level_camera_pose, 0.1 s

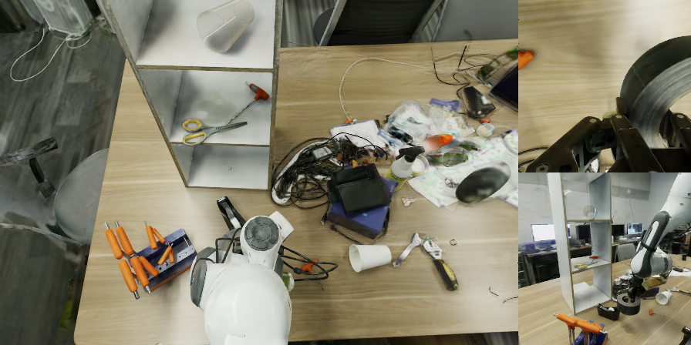R -8 990 254, -3 99 14, -100 -4 5, 31. Camera 1155, 0 89 46, 100 0 0
R498748314497599514400496505031

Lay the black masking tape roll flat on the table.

R502763305500599514400499501000
